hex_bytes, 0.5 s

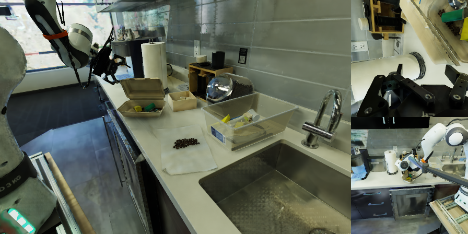R -273 230 950, 68 58 45, -46 82 -34, 88. Camera 418, -2 46 89, 100 5 0

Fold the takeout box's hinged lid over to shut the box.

9AD9D77B38047FB804036
